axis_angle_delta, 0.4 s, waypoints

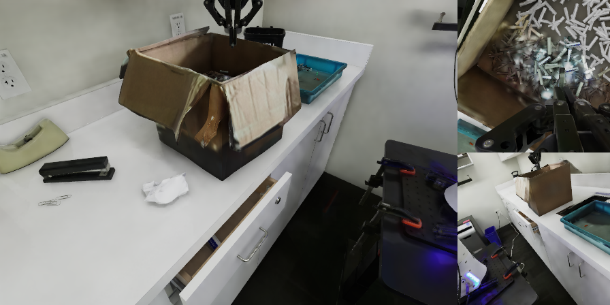R 660 85 285, 0 -1 -100, 94 35 0, 5. Camera 398 623 439, 35 -68 -64, -89 -45 -1

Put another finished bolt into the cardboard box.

position: -0.2 0.1 -0.1; rotation: 0.93 0.36 0.09 0.5; gripper: 0.0
